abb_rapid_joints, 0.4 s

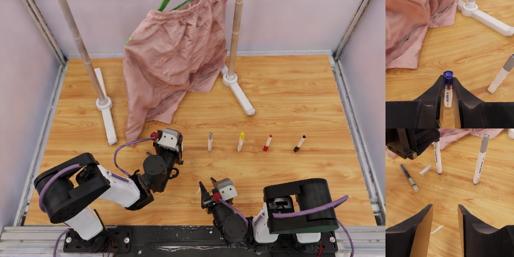R joints 92 102 13 88 70 1, 150 -26 101, 93 37 -1, 37 -93 -1, 34. L joints -55 93 19 70 -37 -2, 294 62 122, 95 -31 -5, -31 -95 1, 11. Camera -171 -9 979, 50 3 -86, 0 -100 -3
T_ROB_R: MoveAbsJ [91.8,102.2,13.4,87.9,69.9,1.0], vmax, fine, tool0;
T_ROB_R: g_MoveTo 34.0;
T_ROB_L: MoveAbsJ [-54.5,92.7,19.2,70.4,-36.8,-2.1], vmax, fine, tool0;
T_ROB_L: g_MoveTo 10.9;

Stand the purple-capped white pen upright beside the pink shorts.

T_ROB_R: MoveAbsJ [91.8,102.3,13.4,89.4,69.7,0.9], vmax, fine, tool0;
T_ROB_R: g_MoveTo 34.4;
T_ROB_L: MoveAbsJ [-53.6,92.0,18.8,69.7,-34.4,-2.4], vmax, fine, tool0;
T_ROB_L: g_MoveTo 0.0;
